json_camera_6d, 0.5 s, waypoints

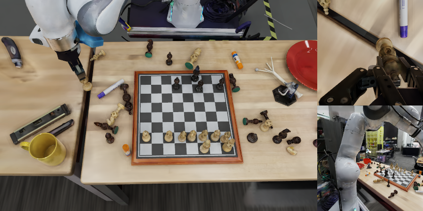R -273 -111 865, 2 46 89, 53 75 -40, 27. Camera 844, 1 -45 -89
{"arm": {"position": [-0.273, -0.111, 0.865], "rotation": [0.849, -0.474, 0.234, 0.528, 0.749, -0.400], "gripper": 0.027}}

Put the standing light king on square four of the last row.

{"arm": {"position": [-0.094, -0.045, 0.757], "rotation": [0.858, -0.456, 0.236, 0.514, 0.769, -0.380], "gripper": 0.000}}
